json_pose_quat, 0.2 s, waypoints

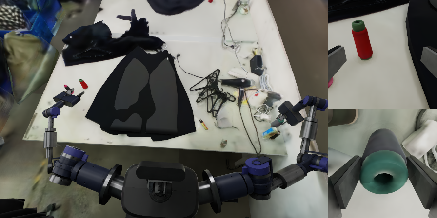R 499 -848 127, 3 -8 -100, 90 43 -1, 47. L 647 714 134, 88 -23 -42, -25 -97 0, 85. Camera -99 -10 1327, 47 2 -88, 7 -100 1
{"right": {"position": [0.499, -0.848, 0.127], "rotation": [0.033, 0.534, 0.844, -0.024], "gripper": 0.047}, "left": {"position": [0.647, 0.714, 0.134], "rotation": [0.067, 0.836, -0.106, 0.533], "gripper": 0.085}}

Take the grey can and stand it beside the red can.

{"right": {"position": [0.504, -0.828, 0.145], "rotation": [0.037, 0.534, 0.844, -0.022], "gripper": 0.005}, "left": {"position": [0.644, 0.655, 0.154], "rotation": [0.078, 0.837, -0.125, 0.527]}}
